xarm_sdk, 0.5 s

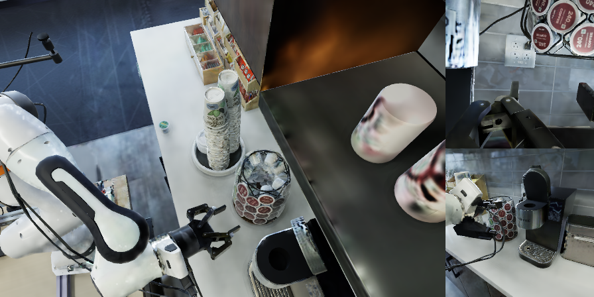R 501 -159 311, 94 26 -23, -28 96 -6, 64. Camera 420 -375 1054, 14 50 -86, 96 -28 -1
arm.set_servo_cartesian([501.0, -159.1, 310.7, -165.2, 76.0, -149.6])
arm.set_gripper_position(616)

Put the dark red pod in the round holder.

arm.set_servo_cartesian([517.4, -106.2, 277.5, -134.8, 80.7, -114.6])
arm.set_gripper_position(618)
